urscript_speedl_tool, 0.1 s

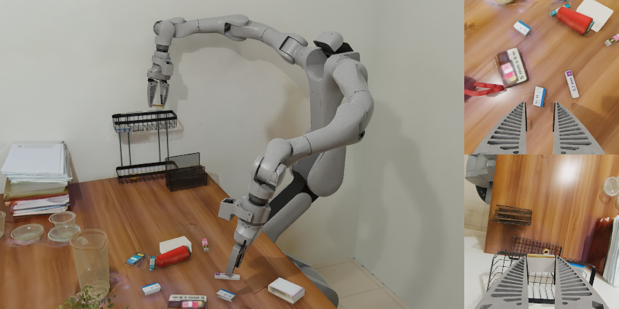R -342 552 2178, -14 99 -8, -83 -16 -53, 51. L 4 824 1271, -28 96 7, 39 4 92, 51. Camera 932, 0 34 94, 100 0 0

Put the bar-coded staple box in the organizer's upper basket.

speedl(in_tool([-0.143, -0.017, 0.089, 0.26, -0.50, -0.41]), a=5) # right
rq_move(155) # right
speedl(in_tool([-0.019, 0.005, 0.092, 0.00, 0.00, 0.00]), a=5) # left
rq_move(144) # left
